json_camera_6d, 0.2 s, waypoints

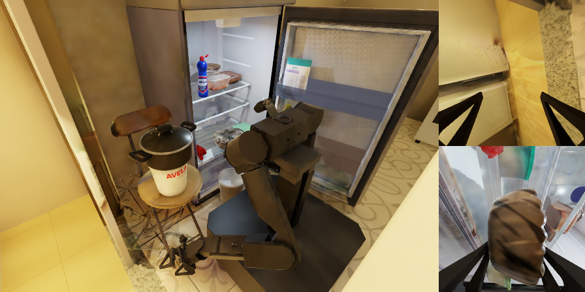R 70 -17 1412, -51 -47 72, -4 -83 -56, 71. L -201 503 904, -82 57 6, 48 62 62, 99. Camera 1224, 0 -83 -56
{"right": {"position": [0.070, -0.017, 1.412], "rotation": [-0.862, 0.314, -0.399, -0.041, -0.826, -0.562], "gripper": 0.071}, "left": {"position": [-0.201, 0.503, 0.904], "rotation": [-0.310, -0.539, 0.783, 0.477, 0.624, 0.619], "gripper": 0.099}}

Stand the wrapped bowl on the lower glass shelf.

{"right": {"position": [0.091, -0.076, 1.400], "rotation": [-0.914, 0.240, -0.327, -0.001, -0.808, -0.589], "gripper": 0.030}, "left": {"position": [-0.201, 0.503, 0.904], "rotation": [-0.310, -0.539, 0.783, 0.478, 0.624, 0.618], "gripper": 0.100}}
